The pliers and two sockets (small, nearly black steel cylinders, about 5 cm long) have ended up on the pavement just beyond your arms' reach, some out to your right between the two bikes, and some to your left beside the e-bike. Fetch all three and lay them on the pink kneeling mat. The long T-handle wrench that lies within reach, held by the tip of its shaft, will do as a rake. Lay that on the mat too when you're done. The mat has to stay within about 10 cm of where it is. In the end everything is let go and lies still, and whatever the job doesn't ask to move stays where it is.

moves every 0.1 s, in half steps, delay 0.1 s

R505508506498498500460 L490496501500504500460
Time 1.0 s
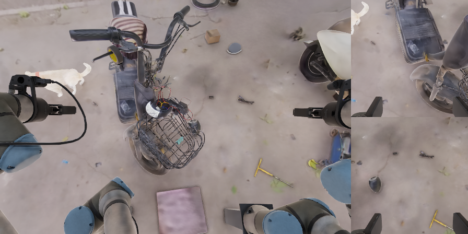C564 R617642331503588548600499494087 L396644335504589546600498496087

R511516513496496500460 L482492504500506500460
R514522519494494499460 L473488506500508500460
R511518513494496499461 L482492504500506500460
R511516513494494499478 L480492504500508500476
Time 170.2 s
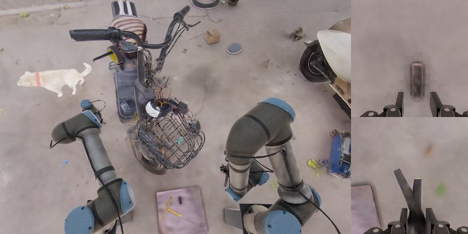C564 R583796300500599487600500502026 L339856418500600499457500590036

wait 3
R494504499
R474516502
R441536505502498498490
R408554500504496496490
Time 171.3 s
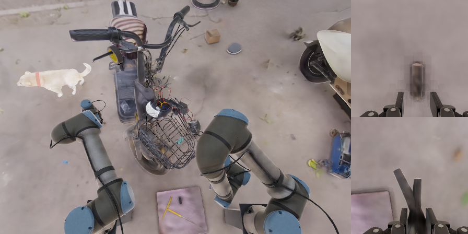C564 R559811298503600492600497505026 L339856418500600499457500590036

R370612406508494499490
R387612390508494503490
R408610382508494503490
R432604382506494504490
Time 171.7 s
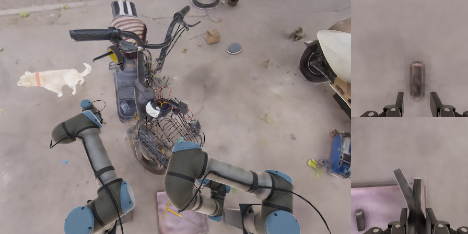C564 R535831281503600497600497509026 L339856418500600499457500590036

R453592390504496502490
R472576407504496504490
R484558428
R494536457
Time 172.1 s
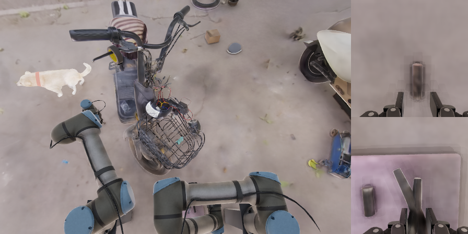C564 R527847262501600500599499511026 L339856418500600499457500590036

R500516482
R500504496
hold
hold
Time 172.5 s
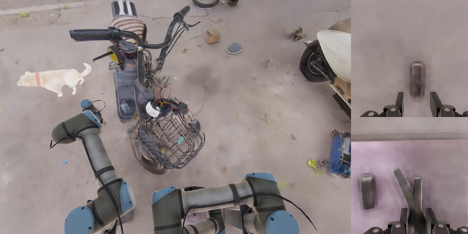C564 R526850258500600500599500511026 L339856418500600499457500590036

hold
R502512500
R502524500
R502530500
R500524500
R502518500
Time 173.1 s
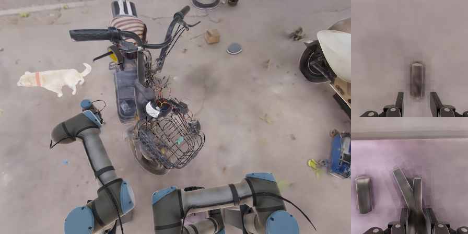C564 R526854258500600500599500511026 L339856418500600499457500590036

R502512500
R502508500
R500504500500500500522
R502504500500500500522
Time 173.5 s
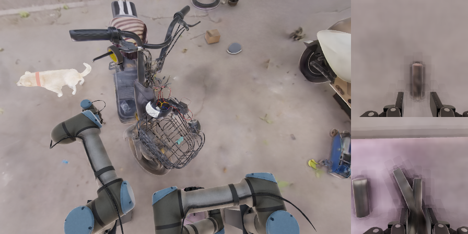C564 R526856258500600500599500511026 L339856418500600499457500590036

R502502500500500500522
R502502500500500500515
hold
hold
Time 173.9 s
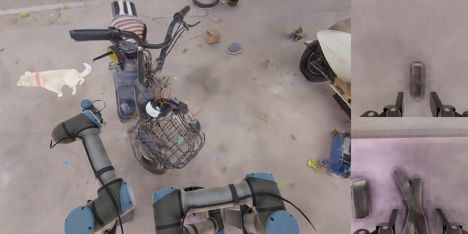C564 R526856258500600500599500511048 L339856418500600499457500590036

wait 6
R500482500
R500464500
R500438500
R498426500
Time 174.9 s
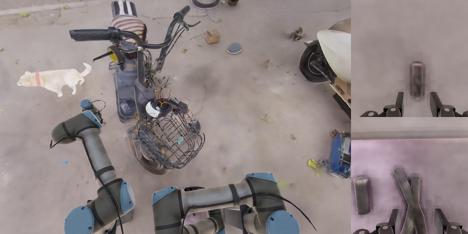C564 R526852258500600500599500511048 L339856418500600499457500590036

R498428500
R498440500
R498468500
R500486500
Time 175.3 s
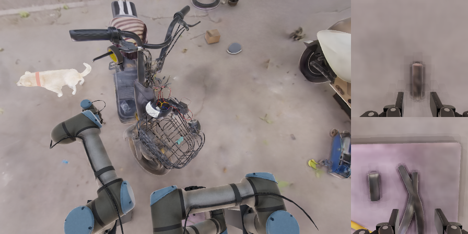C564 R526841258500600500599500511048 L339856418500600499457500590036

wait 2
R502496504
R504490518498506500500
R511480539494516497500
R519470560490526497500
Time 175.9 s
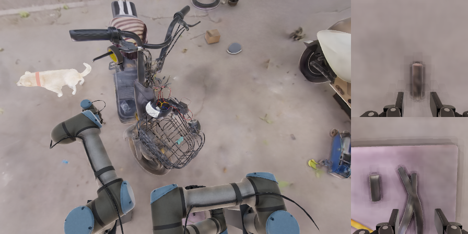C564 R527839260500600499600500509048 L339856418500600499457500590036

R528460575488532497500
R539452586488536499500
R550444593486540501500
R562440594486542503500
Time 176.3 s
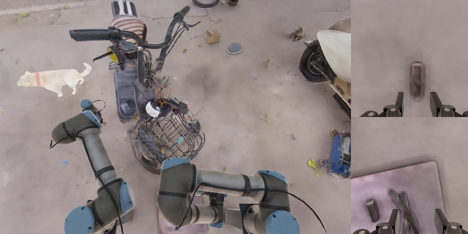C564 R532832273501600492599498489048 L339856418500600499457500590036

R572438593486544503500
R579438587486544505500
R583440579487544507500
R583442567487540507500
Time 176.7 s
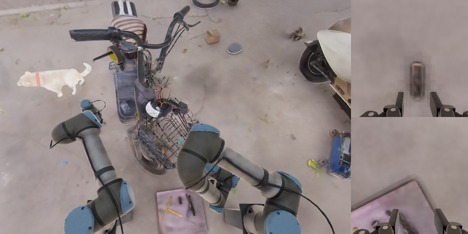C564 R545821290495599484592499462048 L339856418500600499457500590036

R578448553489536507500
R569456540491530507500
R554468527496524506500
R533480515498514504500
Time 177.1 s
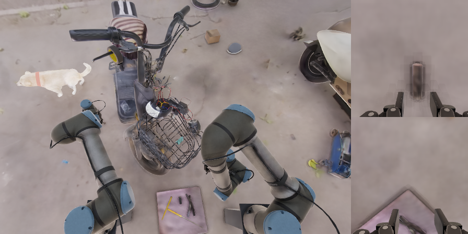C564 R559812299486597480582500443048 L339856418500600499457500590036

R513490507498506502500
R504496500
hold
hold
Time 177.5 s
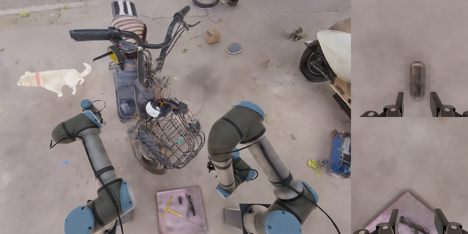C564 R562811301484597479579500439048 L339856418500600499457500590036

hold
L490514497
L475538492500496500500
L467550489
L479534490
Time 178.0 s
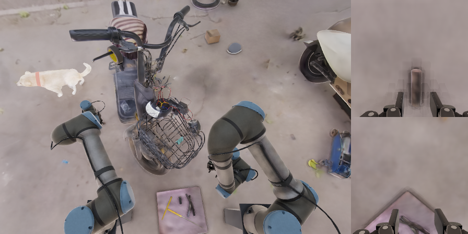C564 R562811301484597479579500439048 L336860417500600500456500590036

L492512495
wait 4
L500502500
hold
hold
L500504500
L500504500
hold
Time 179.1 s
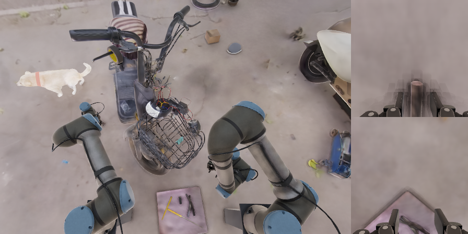C564 R562810301484596479579500439048 L334863416500600499455500589036

L502502500
L500502500
L500504500
hold
L500504500
hold
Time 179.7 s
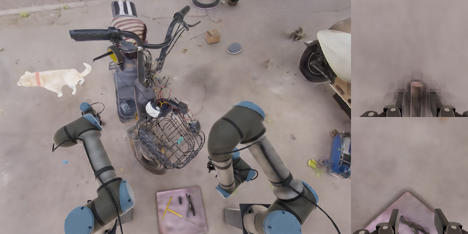C564 R562810301484596479579500439048 L334864416500600499455500589036

hold
L500502500
hold
L500504500
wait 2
L500502500
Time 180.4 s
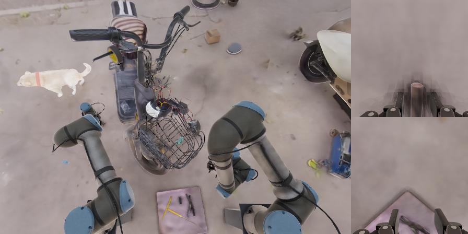C564 R562810301484596479579500439048 L334864416500600499455500589036

L500504500
L500504500
hold
L502502500
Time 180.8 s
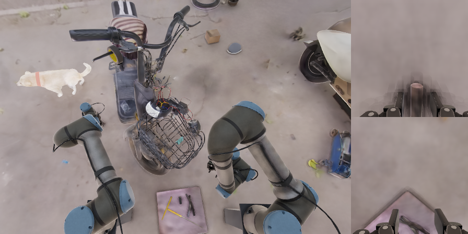C564 R562810301484596479579500439048 L334865416500600499455500589036

L502504500
L500504498
L502504498
L500500500
hold
L500498500
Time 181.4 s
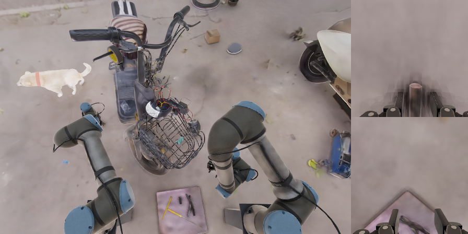C564 R562810301484596479579500439048 L334865417500600500455500589037

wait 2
L502496498
L502492496
L502492496502500500463
L500494502502500500463
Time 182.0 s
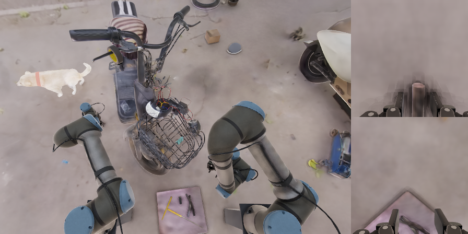C564 R562810301484596479579500439048 L334865416500600499455501589037

L498496504502500500464
L498496504500500500480
L500498502500500500485
L500498502500500500485
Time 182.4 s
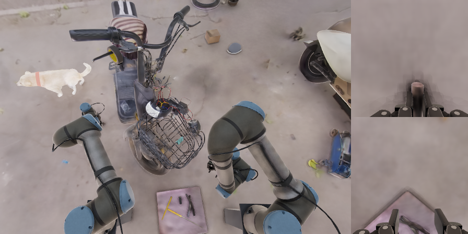C564 R562810301484596479579500439048 L334864416500600500455500589015

L498498502502500500485
hold
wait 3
L500482502
L500468502
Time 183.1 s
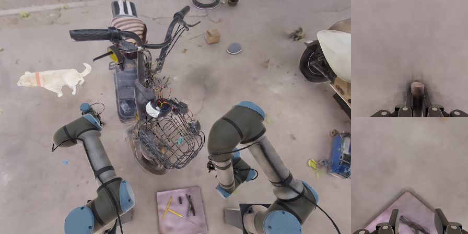C564 R562810301484596479579500439048 L334864416500600500455500589015

L500448500
L500440498
L500442500
L500452500
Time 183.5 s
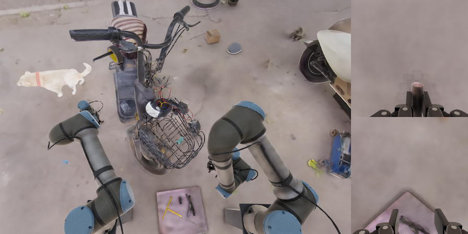C564 R562810301484596479579500439048 L334855416500600500455500589015

L500476500
L502490498
hold
hold
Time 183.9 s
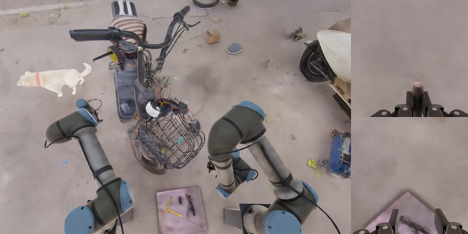C564 R562810301484596479579500439048 L334850416500600501455499589014

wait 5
L514486481
L525468466
L543442441
L552426430500502498490
L561418417
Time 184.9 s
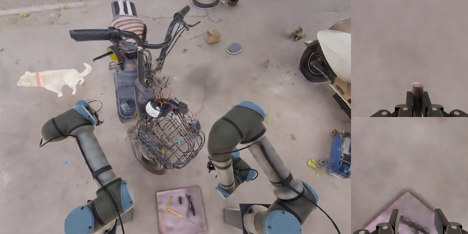C564 R562810301484596479579500439048 L340844409500600500455500589014

L559416419502504498490
L561416417502504500490
L561416417500506500490
L563416419500506502490
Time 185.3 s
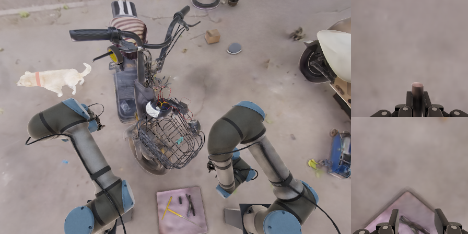C564 R562810301484596479579500439048 L351828393501600501457500590014

L561416419500506502490
L563416419500508504490
L563416419498508504490
L565416419498510504490
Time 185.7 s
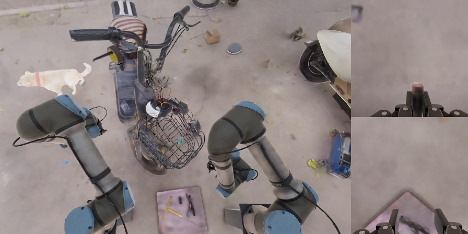C564 R562810301484596479579500439048 L363813378500600500461500592014

L565416419498510504490
L563418419499512506490
L565418419499514506490
L565418421499514508490
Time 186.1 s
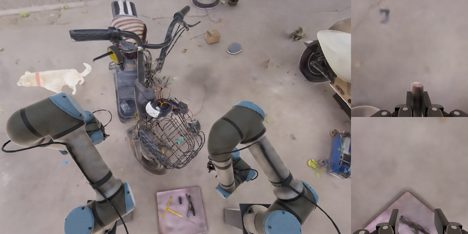C564 R562810301484596479579500439048 L375798363497600499467500595014

L567416421497514508490
L567416421497516510490
L567416421497518508490
L567418421497518510490
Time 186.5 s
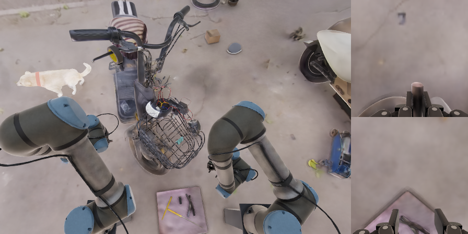C564 R562810301484596479579500439048 L389781346491600498478500598014

L567418421499518510490
L569418422499520510490
L569418422499522510490
L569418422499524512490
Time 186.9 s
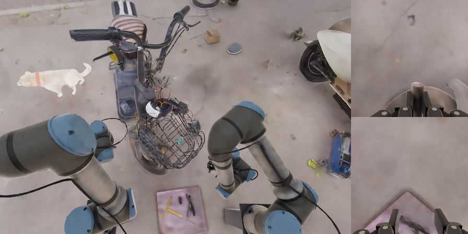C564 R562810301484596479579500439048 L400768333486599499488500599014

L569418422499524512490
L569418424499526512490
L569418424501526512490
L571418424501528512490
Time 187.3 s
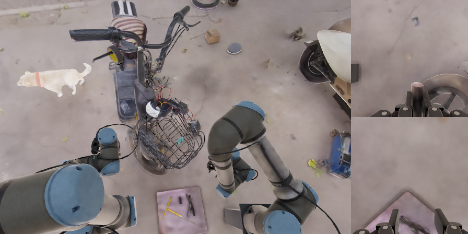C564 R562810301484596479579500439048 L412753319478598501504500600014

L571416424503528512490
L571416426503530512490
L571418424503530512490
L573418424503532512490
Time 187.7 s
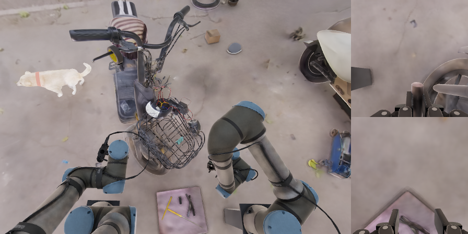C564 R562810301484596479579500439048 L425738305471596507522500597014

L572416428505532512490
L572416428505534510490
L572416428505536510490
L572416428505538510490
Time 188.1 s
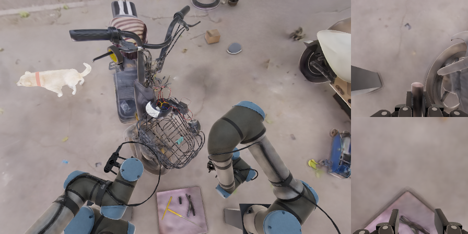C564 R562810301484596479579500439048 L440721289467593517545500589014

L574416428507538511490
L574416428507540509490
L574416428507540509490
L572416430507542509490
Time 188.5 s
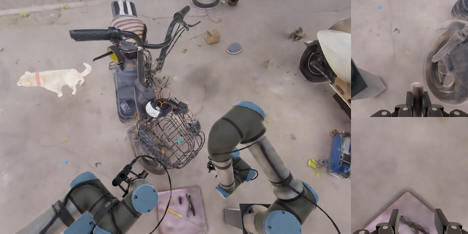C564 R562810301484596479579500439048 L454706276467590529566500575014

L574418430507540509490
L561432441507534507490
L550446452506528504490
L526472476504516502490
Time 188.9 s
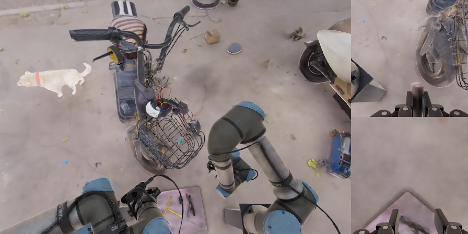C564 R562810301484596479579500439048 L464694266470587539580500560014

L513488491500506500490
hold
hold
L504500500
